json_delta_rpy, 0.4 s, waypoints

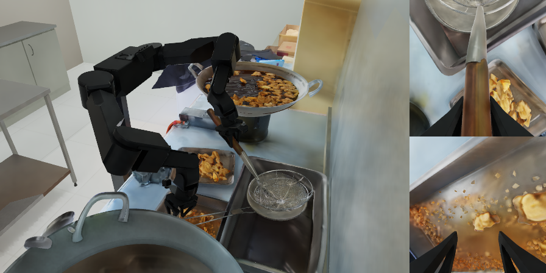R 354 -342 70, -17 -26 -95, 42 85 -31, 53. L 468 -6 195, 30 -6 -95, -53 -84 -11, 30. Camera 698 -1001 924, -28 78 -56, 94 34 0

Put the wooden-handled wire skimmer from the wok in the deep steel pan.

{"right": {"position": {"x": -0.2, "y": 0.0, "z": -0.1}, "grip": 0.55}, "left": {"position": {"x": 0.7, "y": 4.2, "z": -28.7}, "rotation": {"roll": 1.0, "pitch": -0.4, "yaw": 0.5}, "grip": 0.00}}
